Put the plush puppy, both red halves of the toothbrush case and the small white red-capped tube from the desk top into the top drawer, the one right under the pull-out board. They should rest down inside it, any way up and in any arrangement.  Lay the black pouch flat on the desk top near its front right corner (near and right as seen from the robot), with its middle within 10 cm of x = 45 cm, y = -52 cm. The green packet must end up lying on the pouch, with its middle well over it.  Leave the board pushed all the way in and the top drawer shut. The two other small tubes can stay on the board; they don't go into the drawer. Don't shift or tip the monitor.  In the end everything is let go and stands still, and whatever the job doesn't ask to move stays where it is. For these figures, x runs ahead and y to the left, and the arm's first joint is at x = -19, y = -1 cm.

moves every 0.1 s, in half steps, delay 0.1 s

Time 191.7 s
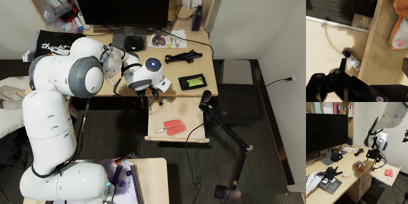C563 R502757397501598519478482596087e440615328

R552512442495500486500
R558516441494498485500
R567522432492498484500
R553518447494498485500
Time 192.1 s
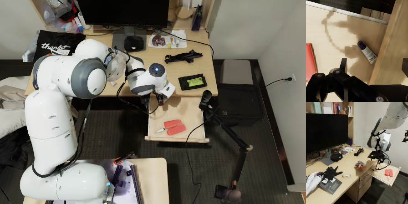C563 R510759387506599516478486597087e442615328

R557524445492500484500
R559526442492500484500
R568530434492500481500
R556526447492498484500
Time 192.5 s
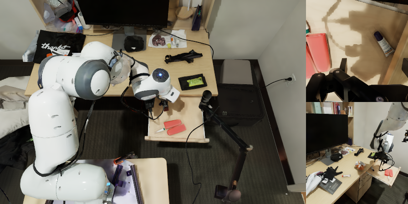C563 R518762380510599512479490597087e445616329

R558526444492500484500
R561526443492500484500
R568528437492500481500
R554524448494500485500
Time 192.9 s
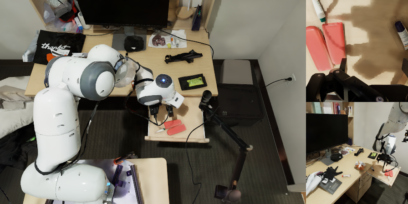C563 R526765372515598509479495598087e448619330

R557526445494500485500
R560526445494500485500
R564528443493500482500
R552526454494500485500
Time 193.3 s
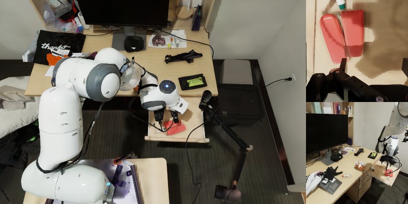C563 R533768364519598505480498598087e451621331

R546524462495500486500
R542522472497498488500
R540520477497498488500
R537518481498498489500
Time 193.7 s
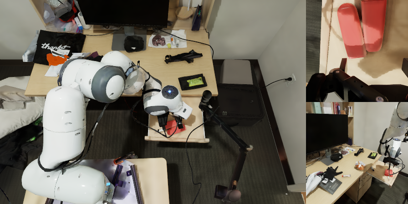C563 R539771356523597502481503598087e455624331

R534516485498498489500
R528516489500498490500
R526514492500498490500
R526514492500500490500
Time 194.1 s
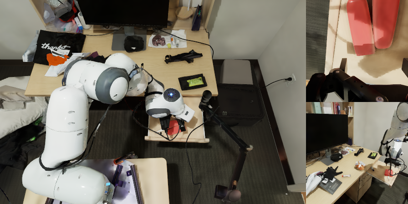C563 R542772353525597501481504598087e457626331

R526512492500500490500
R524512491499498492500
R521510496499498492500
R516508499499498492500
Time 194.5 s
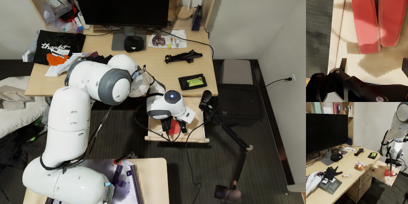C563 R544773351526597500481505598087e458627331

R513506502500498493500
R512506504500498493500
R512506504500498493500
R512506504500498493500
R508506503500498493500
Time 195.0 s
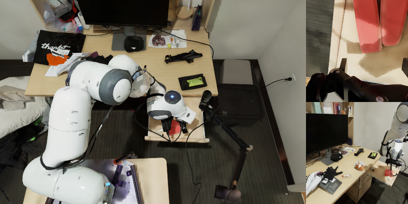C563 R545773352527596500481505598087e459627332

R506506502
R504504501
hold
hold
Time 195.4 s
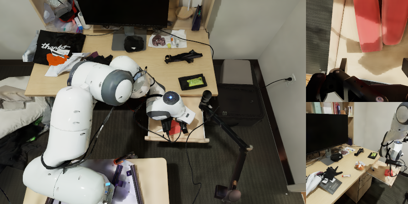C563 R546774352530596500480506598087e459628332

hold
hold
R497498500
R497498500
R497498500
R497498500
R497498500
R497498500
R497498500
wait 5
R501518498504500501466
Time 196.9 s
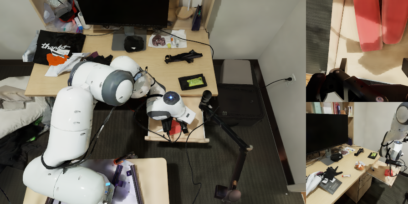C563 R546774352530595501480505598087e461629332

R504534498508500503466
R508544499510500503469
R515534497509502502480
R522532497506502502490
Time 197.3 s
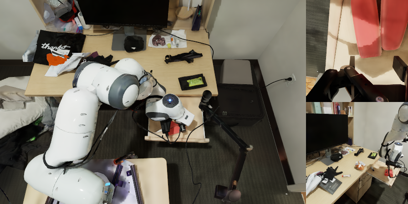C563 R545778352529596504480502598059e464629330

R522532501
R519534505
R514538505
R513540502
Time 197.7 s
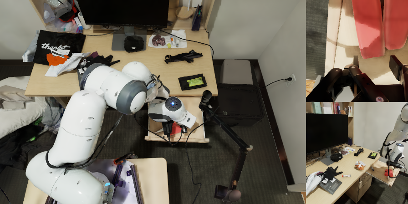C563 R547781352527596506481499598053e470631328

R514538501
R517536501
R518532499
R516526499
